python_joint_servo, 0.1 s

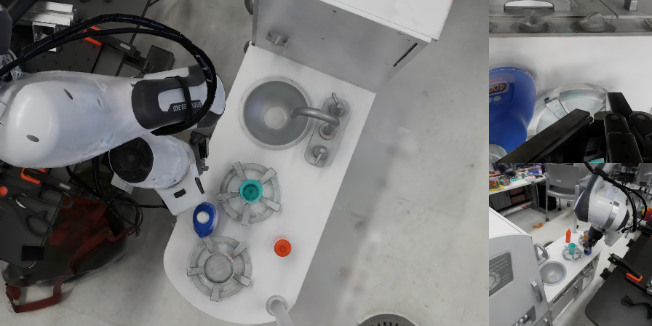R joints -15 62 20 -116 52 191 -64, 526 20 108, 19 15 -97, -10 99 13, 0. Camera 646 -46 1311, -4 9 -100, 91 41 0
arm.servo_j([-0.259, 1.073, 0.356, -2.024, 0.907, 3.326, -1.110])
arm.gripper.move(0.000)

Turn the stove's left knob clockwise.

arm.servo_j([-0.267, 1.050, 0.386, -2.086, 1.046, 3.367, -1.199])
